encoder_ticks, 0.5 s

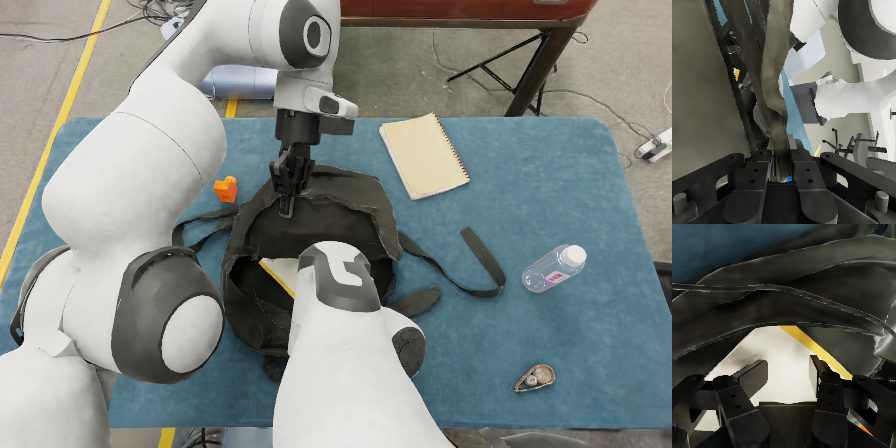R joints 69 22 -29 -141 140 165 39, 394 13 30, 37 36 -85, -10 93 35, 40. L joints -3 55 -27 -50 9 51 41, 518 69 235, -77 15 -62, -55 33 77, 8. Camera 216 -19 861, 39 1 -92, 1 -100 -1
2829,2296,1722,446,3644,3921,2497,40,2010,2678,1745,1477,2153,2628,2514,8

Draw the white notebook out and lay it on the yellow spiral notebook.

2834,2284,1719,436,3649,3920,2490,40,2009,2678,1746,1477,2153,2628,2514,0
